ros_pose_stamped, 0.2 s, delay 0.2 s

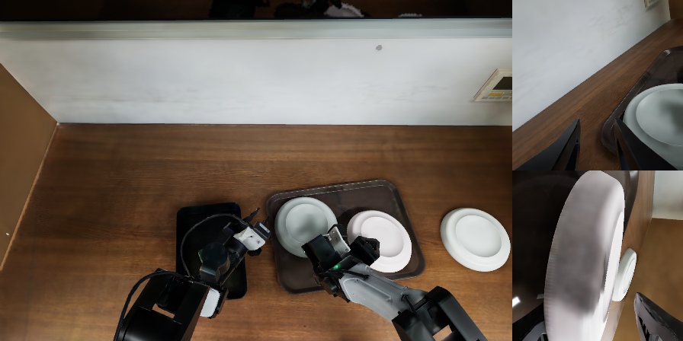R 317 -215 62, 54 -69 -49, 33 -36 87, 58. L 379 71 132, 83 -56 -8, -55 -75 -37, 29. Camera 75 59 933, 48 3 -88, 2 -100 -2
right_pose: {position: {x: 0.3172, y: -0.2146, z: 0.0617}, orientation: {x: 0.809, y: 0.298, z: 0.156, w: 0.482}}
right_gripper: {position: 0.0581}
left_pose: {position: {x: 0.3795, y: 0.0707, z: 0.1324}, orientation: {x: 0.650, y: -0.347, z: 0.673, w: 0.071}}
left_gripper: {position: 0.0293}

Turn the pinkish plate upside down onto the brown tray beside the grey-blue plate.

right_pose: {position: {x: 0.2976, y: -0.1782, z: 0.0546}, orientation: {x: 0.827, y: 0.284, z: 0.161, w: 0.458}}
right_gripper: {position: 0.0584}
left_gripper: {position: 0.0284}
